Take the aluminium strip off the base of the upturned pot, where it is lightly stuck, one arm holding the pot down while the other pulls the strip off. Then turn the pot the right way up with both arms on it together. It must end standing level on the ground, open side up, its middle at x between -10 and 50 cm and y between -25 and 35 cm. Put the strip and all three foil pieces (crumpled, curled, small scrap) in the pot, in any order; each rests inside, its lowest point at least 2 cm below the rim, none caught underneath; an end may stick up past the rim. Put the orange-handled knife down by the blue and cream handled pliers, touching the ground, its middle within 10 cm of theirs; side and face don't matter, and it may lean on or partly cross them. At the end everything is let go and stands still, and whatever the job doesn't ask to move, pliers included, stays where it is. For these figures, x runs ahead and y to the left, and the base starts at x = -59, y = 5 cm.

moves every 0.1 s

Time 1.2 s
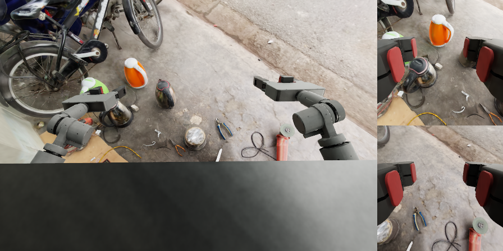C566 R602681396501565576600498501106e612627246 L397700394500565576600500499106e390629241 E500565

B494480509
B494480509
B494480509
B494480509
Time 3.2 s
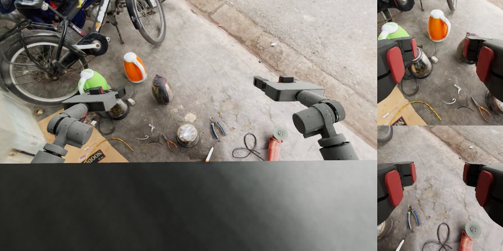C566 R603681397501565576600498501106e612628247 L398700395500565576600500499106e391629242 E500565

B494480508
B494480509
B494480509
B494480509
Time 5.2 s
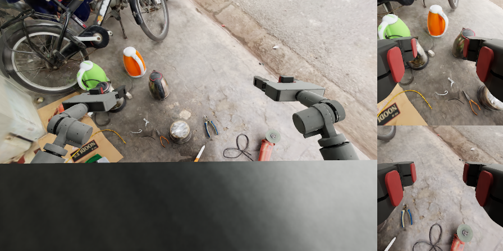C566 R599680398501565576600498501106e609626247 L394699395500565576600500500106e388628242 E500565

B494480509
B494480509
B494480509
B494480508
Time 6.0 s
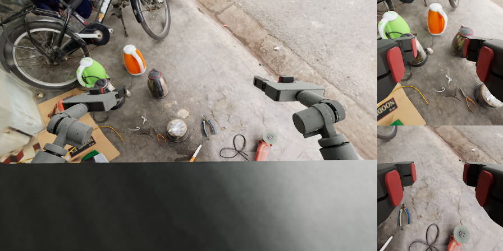C566 R604683395501565576600498501106e614629245 L399702392500565576600500500106e393631239 E500565

B494480509
B493480509
B493480508
B493480508
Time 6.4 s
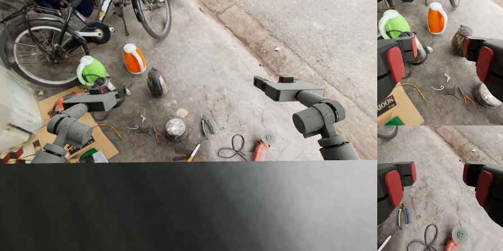C566 R601682396500565576600498502106e612628246 L396701391499565576600500501106e391630238 E500565

B494480508
B494480509
B494480509
B494480509
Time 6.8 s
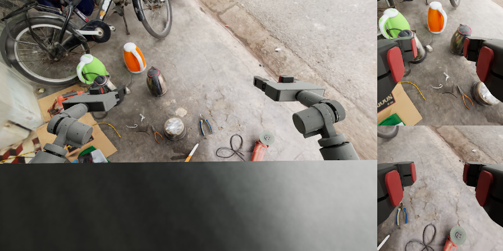C565 R604681396502565576600498499106e612628246 L400700397501565576600500498106e391629244 E500565

B494480509
B494480508
B494480508
B494480508
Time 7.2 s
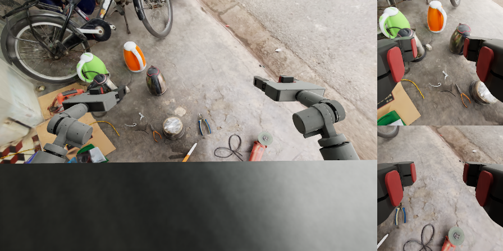C566 R605682396501565576600498501106e615628246 L400701394500565576600500499106e394630241 E500565

B494480508
B494480509
B494480509
B494480509
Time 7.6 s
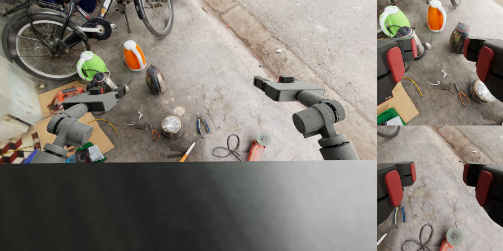C566 R600684393501565576600498501106e609630243 L395703391500565576600500499106e388632238 E500565

B494480509
B494480509
B496485506
B497489504
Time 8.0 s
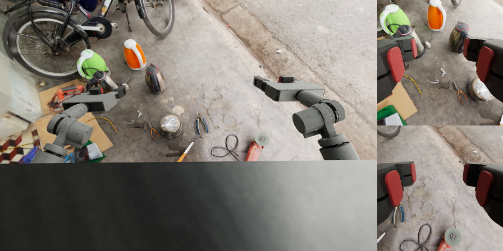C565 R601682398501565576600498501106e611628247 L396701395500565576600500499106e390630242 E500565

B498494503
hold
hold
hold
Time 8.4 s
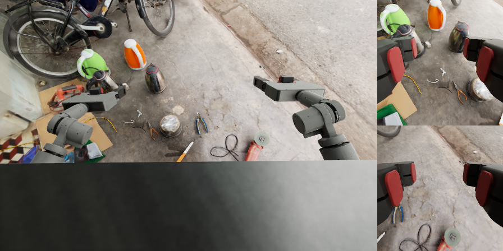C566 R604686395501565576600498501106e615632245 L400705392500565576600500500106e393634239 E500565

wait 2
R500502499500501502500 L504503497500502500500
R500503499501502504500 L509506494501503500500
R500504499501503505500e515498496 L510507492501503499500
R499505499501503505500e520497498 L510507491501504499500
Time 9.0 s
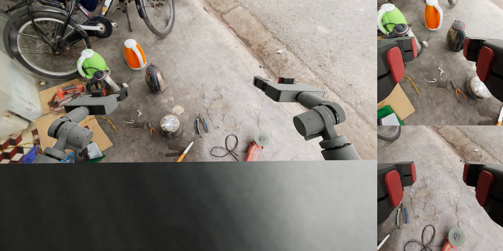C566 R604687395500564577600503498106e617632243 L403707390504564576600499496106e392634236 E500565

R501505499501502504500 L510507492501504499500
R501505499500502505500 L510508492501504500500
R499504499500503505500 L510507493501503500500
R499504499501503504500 L510507493501503500500
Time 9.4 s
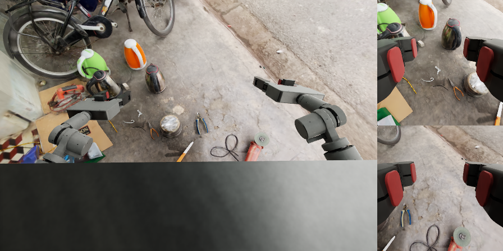C566 R605689394499564577599509494106e620631242 L407709387508563577600499491106e390634233 E500565

R501505499501503504500e509499495 L510507493501504499500
R499505499501502505500e510498496 L510507492501504499500
R500505499501502505500 L510507492501504499500
R500505498501503505500 L510507492501504500500
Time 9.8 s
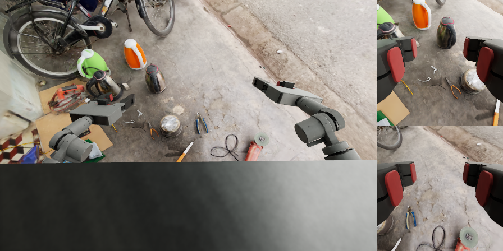C566 R604690394497563578598516492106e621631240 L411712385512562578599498486106e388633230 E500565

R500505498500503505500 L510507492501503500500
R499505499500502504500 L510507493501503500500
R499504499501502504500 L509507493501504500500
R499505498501503505500 L510506493501504499500
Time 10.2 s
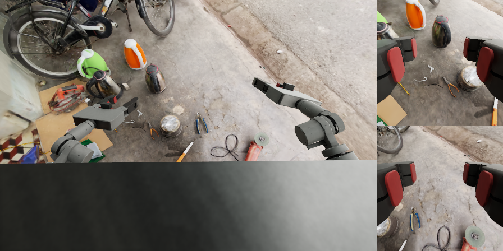C566 R605693393495562579597523488106e620632238 L415715381517561578598498480106e386633228 E500565

R500506498501503505500 L510507493501503499500
R499505499501503505500 L510507492501503499500
R499505499501503505500 L510507492501504500500
R499505499501502505500 L510507493501504500500
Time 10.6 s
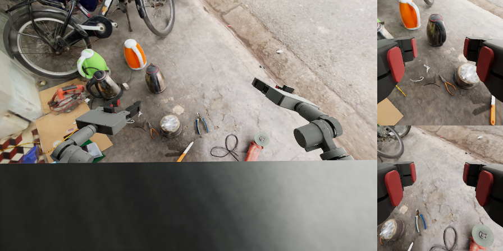C566 R604695393494560580594530484106e618632236 L420718378521559578597498475106e385632226 E500565

R500505499500502505500 L509507493501503500500
R499505499500503505500 L509507493501503499500
R499505498501503505500 L510507492501504499500
R499505498501502505500 L510507493501504500500
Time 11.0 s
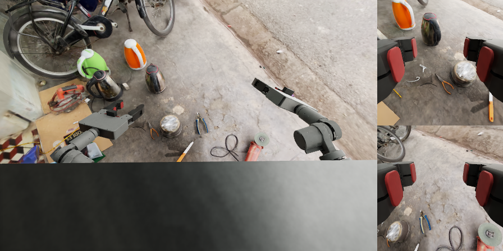C566 R604697392493559580591537481106e617632234 L424720376526558577595498470106e383632226 E500565

R499506498501502505500 L510507493501504500500
R500505499501503505500 L511507492501503499500
R500505499501503505500 L510507492501503499500
R499505499500503504500 L509507493501503500500
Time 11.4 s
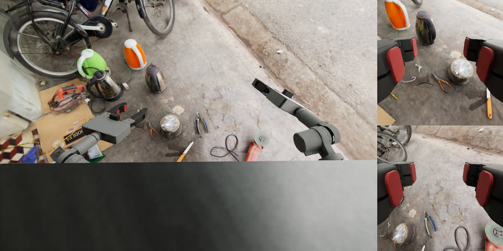C566 R604699392492558581588543478106e616633232 L428723372530557577594497466106e382632225 E500565

R500505498500503504500 L509506494501504500500
R499504499501502505500 L510507493501504499500
R499505499501502505500 L510507493501504499500
R499505498501503505500 L510507493501503499500
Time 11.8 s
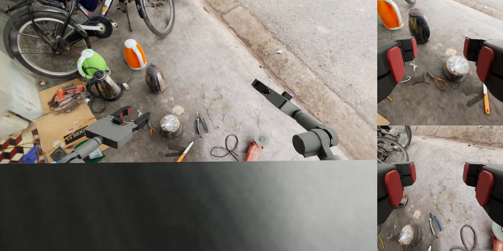C566 R604701391491556582584549476106e614633231 L432727368535556575592497460106e381631226 E500565

R499505498501503505500 L510507493501503500500
R499505498501503505500 L510507493501504500500
R499504499500502505500 L510506494501504499500
R499504499500502505500 L509506494501503499500
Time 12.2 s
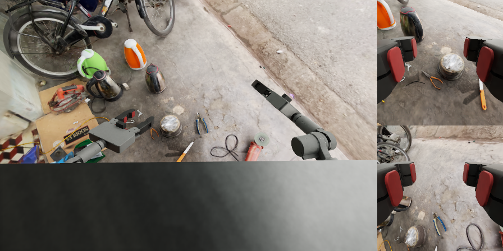C566 R603703390490555583579555473106e613633229 L437731365539555574589496455106e380631227 E500565

R499505499501503505500 L510506493501503500500
R499505499501503505500 L510507493501504500500
R499505498501503505500 L510507494501504499500
R499504498501503505500 L510507494501504499500
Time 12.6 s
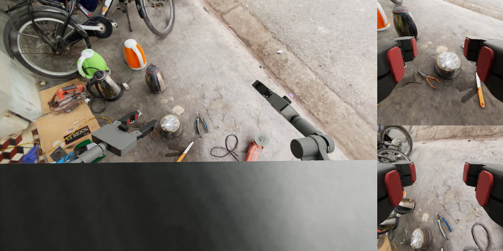C566 R603704390490553584574561471106e611633229 L441734362543554572587496451106e380632228 E500565

R499505498501503506500 L510507493501503500500
R500504499501502504500 L507504495501502500500
R500504499501503505500 L507505495501503499500
R499505498501503506500 L509507494501504499500
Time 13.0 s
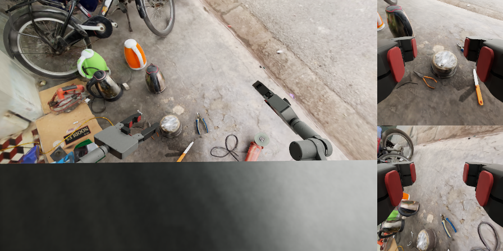C566 R603706389489551585568566469106e610633228 L444736360547553571585496447106e380632230 E500565

R499506498501504507500 L510507494501504500500
R499506498501504507500 L510507494501503500500
R499506498501503506500 L509506494501503499500
R499507498501504507500 L510506494501504499500
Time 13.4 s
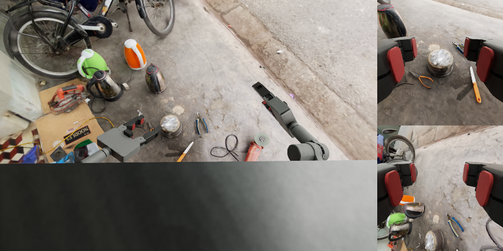C566 R603709388489549586560573466106e609633227 L448740357551551569582497443106e381632233 E500565

R499507497501505509500 L510507494502504499500
R498508497501505510500 L510507494502504500500
R499506498501504508500 L508505495
R499506498501504508500 L508505495501503499500
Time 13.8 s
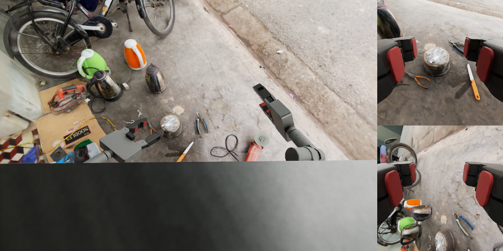C566 R602712387488547588547580464106e609633226 L452743354554550568579497439106e383632237 E500565

R499507497502505509500 L510507494501504499500
R499508497502505509500 L510507494501504500500
R499506498501504507500 L508505496
R499505498501504508500 L508505496501503499500
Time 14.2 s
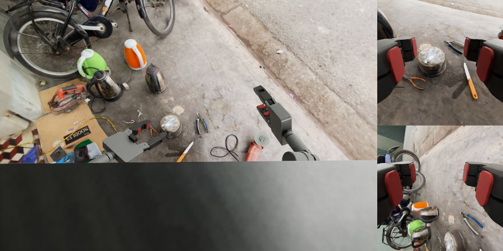C566 R601715386488543589534586463106e609633226 L456746351558549565576498435106e385632243 E500565

R499507497501505509500 L509507494501504499500
R499507497501505509500 L510506495501504499500
R499506498501504507500 L510504496501503499500
R498505498502504508500 L509504497502503499500
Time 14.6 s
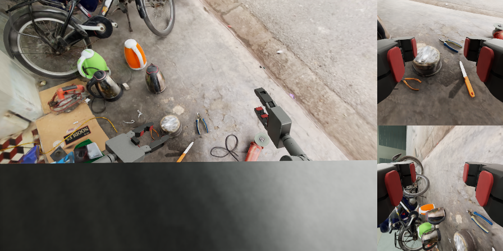C566 R601718385489541591521590462106e610633227 L459749349562548563572497431106e391632252 E500565

R499506497502505509500 L510505496502503499500
R499507497501506509500e496509498 L510509494501504500500e511506516
R499506497501505507500 L509505497501503500500
R498507497500502508500 L508506496501503499500
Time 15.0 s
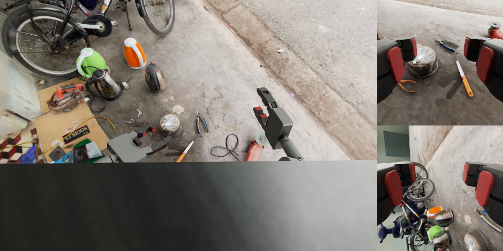C566 R603711387491538592508592463106e612628229 L466743350565546560568498427106e395626261 E500565

R499508497498500509500 L509508494501504499500
R499510496497499509500 L510510493501504499500
R500508496497499507500 L508508494501503499500
R499508496497498507500 L508508494501503500500
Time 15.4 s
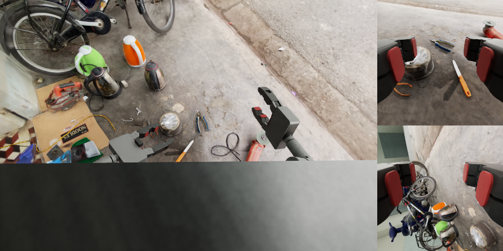C566 R597708379485540591497591459106e614626220 L464740341569545557564499424106e390625254 E500565

R498509496496497508500e527505501 L508508494501503500500e502510504
R500509496495497508500e532506501 L509508494501504499500
R500508497496497506500 L508508495501503499500
R499508496496497508500 L508508495501503500500
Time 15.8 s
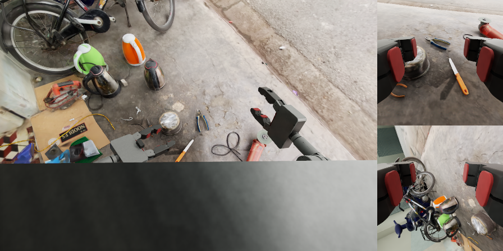C567 R601713380477544587488587453106e631628225 L472745341571544554561499421106e395631259 E500565

R500507496496497509500 L509507495501503499500
R500509495495497508500e538498511 L509509493501504499500
R500506497496497506500e529494513 L508508494501503499500
R500507497496497507500 L507508494501503500500
